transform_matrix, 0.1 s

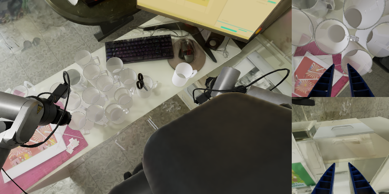R 202 -409 -16, 9 -26 -96, 99 9 7, 30. L 391 265 156, 6 -7 -100, -77 -64 0, 28. Camera 132 32 889, 22 -12 -97, -49 -87 0
right matrix: -0.065 0.993 0.095 0.202 0.963 0.087 -0.255 -0.409 -0.262 0.075 -0.962 -0.016; gripper: 0.030
left matrix: 0.641 -0.765 0.062 0.391 -0.762 -0.644 -0.074 0.265 0.097 0.000 -0.995 0.156; gripper: 0.028

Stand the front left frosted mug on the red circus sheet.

right matrix: -0.067 0.993 0.096 0.202 0.963 0.089 -0.255 -0.410 -0.262 0.075 -0.962 -0.016
left matrix: 0.640 -0.766 0.061 0.392 -0.762 -0.643 -0.075 0.266 0.097 0.001 -0.995 0.146; gripper: 0.034
